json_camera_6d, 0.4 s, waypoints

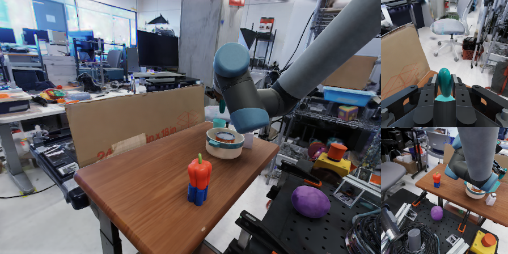R 120 -102 680, 11 15 98, 98 15 -13, 21. Camera 300, 8 -93 -37
{"arm": {"position": [0.120, -0.102, 0.680], "rotation": [0.169, -0.977, 0.133, 0.979, 0.151, -0.135], "gripper": 0.021}}

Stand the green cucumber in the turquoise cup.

{"arm": {"position": [0.117, -0.089, 0.685], "rotation": [0.253, -0.964, 0.083, 0.961, 0.241, -0.136], "gripper": 0.000}}
